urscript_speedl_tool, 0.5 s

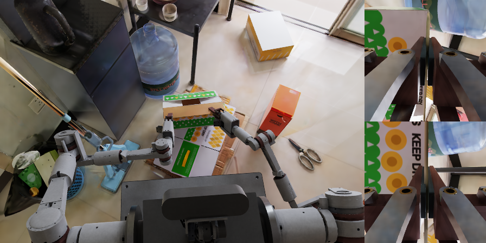R 122 1182 594, -43 52 73, -6 -83 55, 2. L -71 1174 559, 1 56 83, -6 -83 56, 2. Camera 1503, -1 91 41, 100 1 0

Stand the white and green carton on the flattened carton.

speedl(in_tool([0.040, -0.119, -0.101, 0.51, 0.00, 0.18]), a=5) # right
rq_move(255) # right
speedl(in_tool([-0.008, -0.115, -0.105, 0.52, 0.00, -0.06]), a=5) # left
rq_move(255) # left
